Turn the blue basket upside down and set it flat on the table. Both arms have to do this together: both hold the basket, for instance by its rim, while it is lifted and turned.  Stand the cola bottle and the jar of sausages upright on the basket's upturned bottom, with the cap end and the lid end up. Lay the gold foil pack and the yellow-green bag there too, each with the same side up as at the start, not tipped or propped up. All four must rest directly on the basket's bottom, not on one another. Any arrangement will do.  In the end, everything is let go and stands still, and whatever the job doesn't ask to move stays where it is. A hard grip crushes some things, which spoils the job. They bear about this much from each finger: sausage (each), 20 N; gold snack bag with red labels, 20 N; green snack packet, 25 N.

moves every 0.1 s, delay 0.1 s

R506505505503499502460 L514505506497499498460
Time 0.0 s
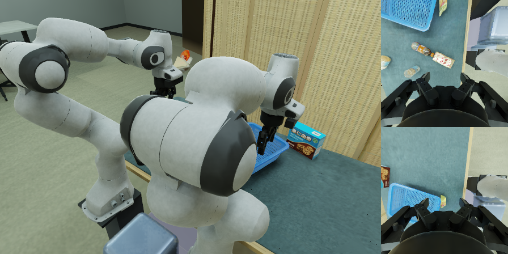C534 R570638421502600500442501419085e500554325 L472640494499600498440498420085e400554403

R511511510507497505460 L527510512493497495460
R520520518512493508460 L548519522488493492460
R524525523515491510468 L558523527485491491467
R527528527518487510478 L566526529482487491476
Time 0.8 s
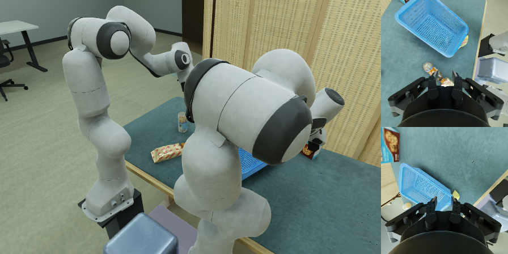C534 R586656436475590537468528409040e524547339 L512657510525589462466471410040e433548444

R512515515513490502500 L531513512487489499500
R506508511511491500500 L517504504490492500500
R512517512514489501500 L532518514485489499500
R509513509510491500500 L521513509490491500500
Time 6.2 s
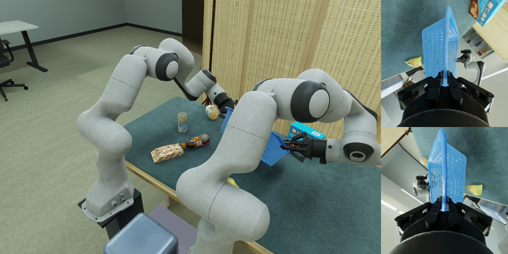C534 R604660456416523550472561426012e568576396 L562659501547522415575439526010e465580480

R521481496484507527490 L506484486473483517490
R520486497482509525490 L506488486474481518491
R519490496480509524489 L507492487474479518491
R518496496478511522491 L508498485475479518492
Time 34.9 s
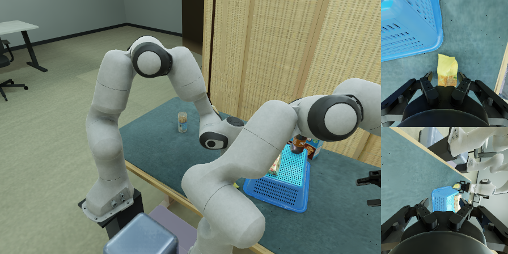C534 R644658386430564533442423527085e581579380 L545709444500600499439499421070e468561444

L500499500500500500472
L500499500500500500480
L499494500500500500489
L499490500
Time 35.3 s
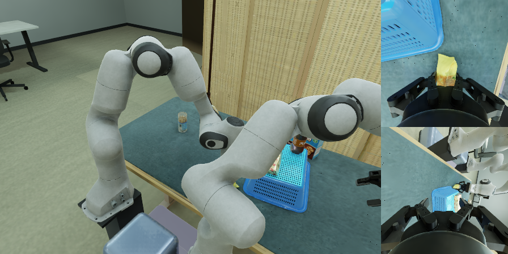C534 R644658386430564533442423527085e581579380 L545709444500600500439500421041e467561444

L498477500500501500500
L499468500500502500500
L499461500500506500500
L500462499499508501500
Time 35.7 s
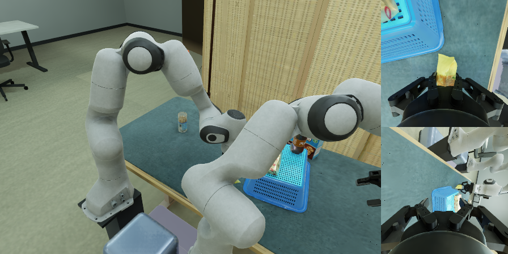C534 R644658386430564533442423527085e581579380 L546699444501600500437501422040e461557442

L501469499499507501500
L502475500499506501500
L500488499500503500500
L499497499
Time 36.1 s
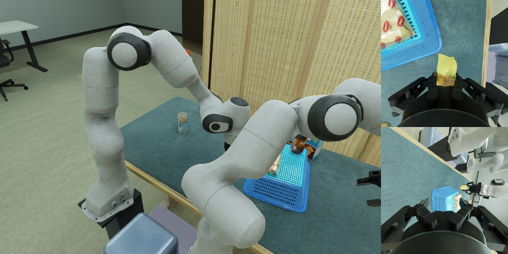C534 R644658386430564533442423527085e581579380 L547687444500600500430500429040e454552438

L498501500
hold
hold
L504488500500505500500
L508475499500509500500
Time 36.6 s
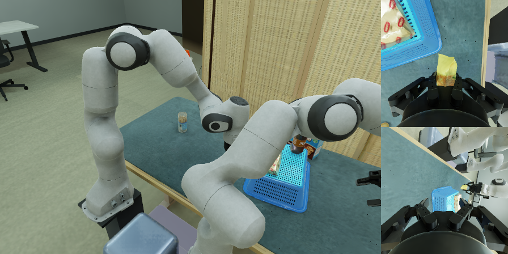C534 R644658386430564533442423527085e581579380 L547686444500600500429500430040e453552437

L516459498499514501500
L521452497499519501500
L533455497499522501500
L541461497499524501500
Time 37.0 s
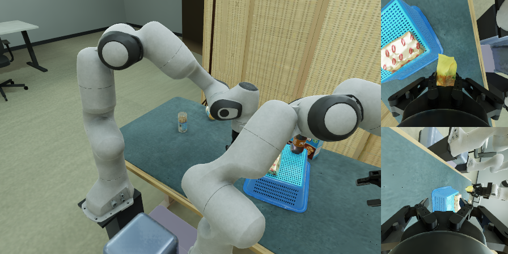C534 R644658386430564533442423527085e581579380 L555670443501600500414501449040e451551436

L551474496499526501500
L557483496500526501500
L560493495500526501500
L561497495500526501500
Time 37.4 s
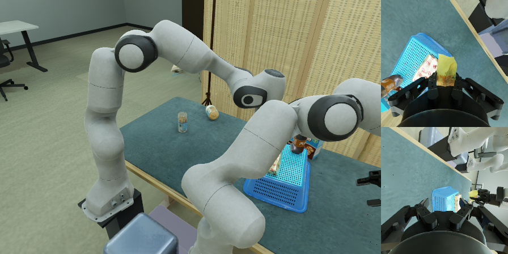C534 R644658386430564533442423527085e581579380 L576659441501600500401501486040e462557441

L561504496500524501500
L560509496500523501500
L557518495500521501500
L554525496500519501500
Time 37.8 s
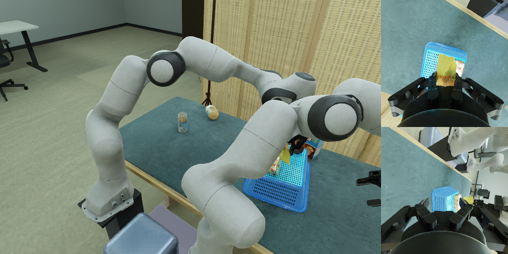C534 R644658386430564533442423527085e581579380 L601662439501600500403500523040e482574445

L537533498500515501500
L523537498500511501500
L508529500500506500500
L504521501
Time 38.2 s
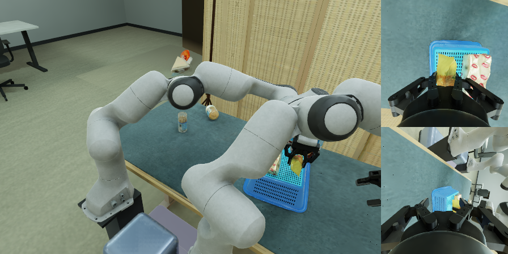C534 R644658386430564533442423527085e581579380 L615677438499600500409499541040e496594444

L500512500
L500508499
L500503499
hold
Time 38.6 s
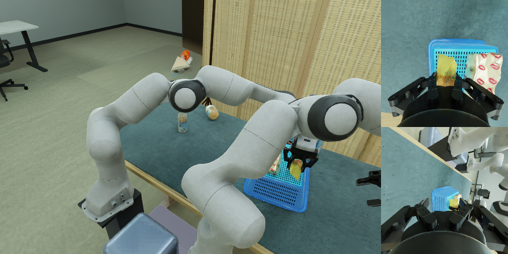C534 R644658386430564533442423527085e581579380 L615682438500600500409500542040e497596444

hold
hold
L500500500500501500540
L500500500500501500540
L500496500500500500537
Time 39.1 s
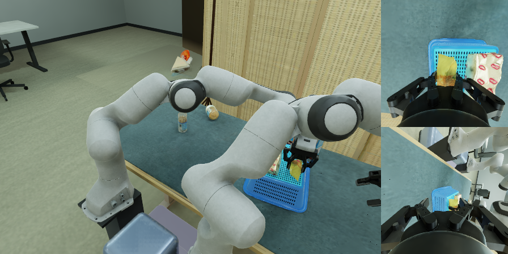C534 R644658386430564533442423527085e581579380 L615682438500600500410500543047e497596444

L500491500500500500529
L499479500500500501520
L499471499500500501512
L488467510
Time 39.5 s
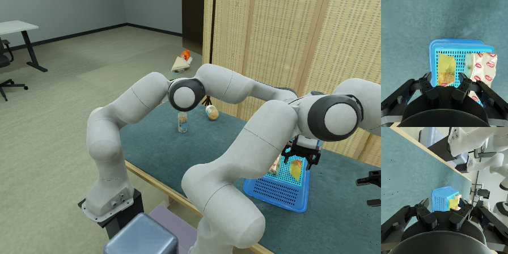C534 R644658386430564533442423527085e581579380 L615677438500600500409500542078e495593444

L475469521499501500500
L457480538499502501500
L450488545499503500500
L447498544
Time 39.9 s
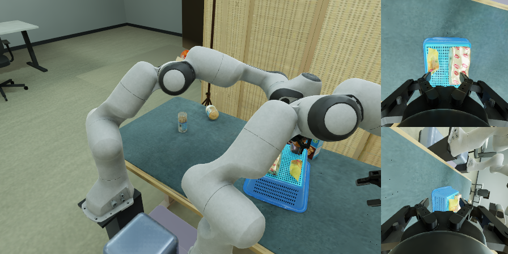C534 R644658386430564533442423527085e581579380 L603665450499600501410499544080e486580449

L448499543499502499500
L448499543499503499500
L449500543499503499500
L449502544499503500500
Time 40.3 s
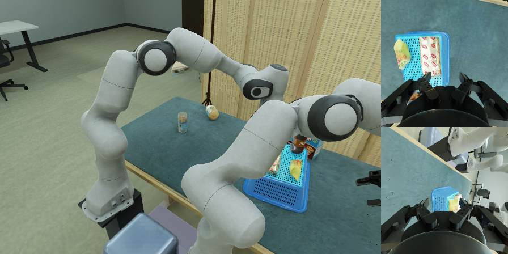C534 R644658386430564533442423527085e581579380 L582664470499600500411499546080e469565454

L450503543500504500500
L450503543500504499500
L450503543499503499500
L449504544499503500500
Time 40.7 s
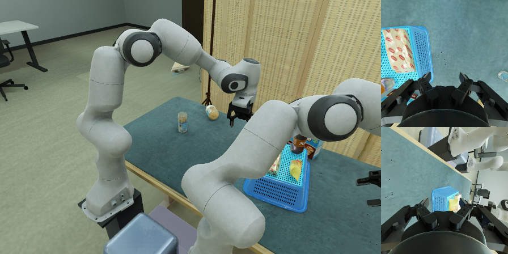C534 R644658386430564533442423527085e581579380 L560665490499600501414499550080e456557454

L451504544499504500500
L451504543500504499500
L451504544500503499500
L451505544500503499500
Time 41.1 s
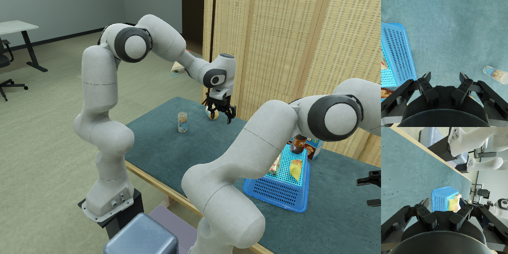C534 R644658386430564533442423527085e581579380 L538667510499600500416499554080e447553453

L452505544499503500500
L452506544499503500500
L452506545500503500500
L452507544500503499500
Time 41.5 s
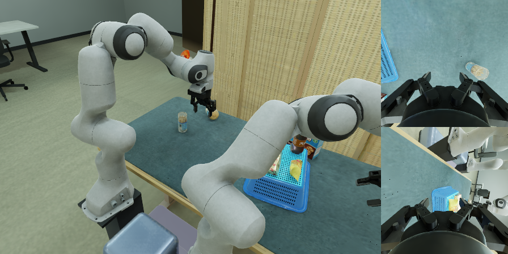C534 R644658386430564533442423527085e581579380 L517669529499600500418499557080e441552455

L452509545
L459511540499502499500
L466512536
L479512523
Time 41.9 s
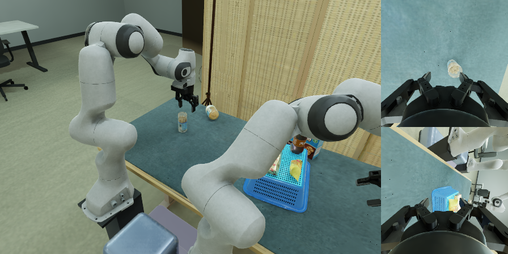C534 R644658386430564533442423527085e581579380 L496673548500600500419500559080e438553461

L485512516500502500500
L495507506
L500502503
L502499501
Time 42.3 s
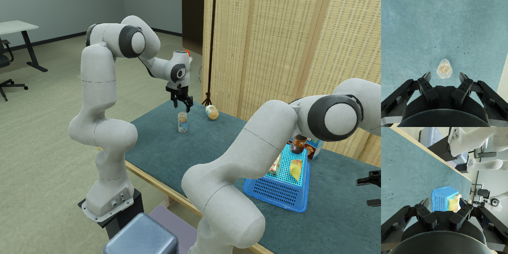C534 R644658386430564533442423527085e581579380 L491677553500600500420500560080e437555465

hold
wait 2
L503512501
L505524502
L504536502
